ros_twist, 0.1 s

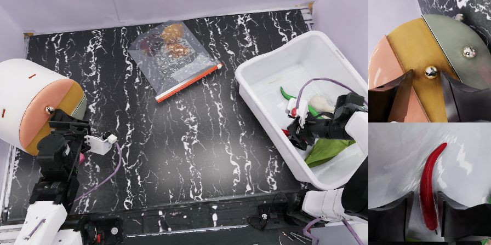R 245 -338 32, 34 61 -71, 87 -49 -1, 41. L 311 343 145, 91 8 -41, -42 25 -87, 51. Camera 17 10 825, 35 -2 -94, -9 -100 -1

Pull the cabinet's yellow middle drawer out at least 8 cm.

right_twist: {linear: {x: -0.002, y: 0.005, z: -0.007}, angular: {x: 0.00, y: 0.00, z: 0.00}}
right_gripper: {position: 0.041}
left_twist: {linear: {x: 0.000, y: 0.000, z: 0.000}, angular: {x: 0.00, y: 0.00, z: 0.00}}
left_gripper: {position: 0.051}
